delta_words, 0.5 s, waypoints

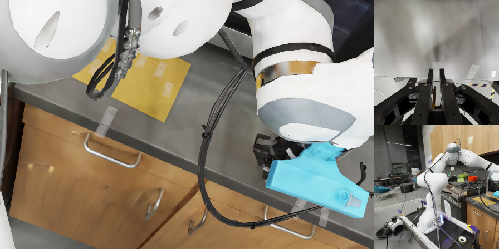R 402 824 346, 2 100 1, 97 -1 -25, 13. Camera 1008, 27 86 43, 95 -30 0

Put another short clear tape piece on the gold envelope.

R left 186 up 15 away 103 tipnear 1 cw 6 tipleft 1 close 13
